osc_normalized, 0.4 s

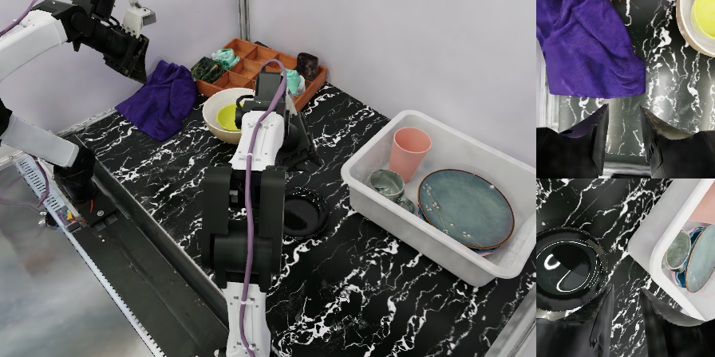R 373 -89 168, 67 2 -74, 63 -54 56, 26. L 257 387 201, 66 7 -75, 10 -99 0, 30. Camera -109 -472 823, 45 48 -76, 73 -68 0

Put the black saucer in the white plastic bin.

[-0.243, 0.129, -0.169, -0.179, -0.007, -0.015, 0.39, 0.000, 0.000, 0.000, 0.000, 0.000, 0.000, 0.29]
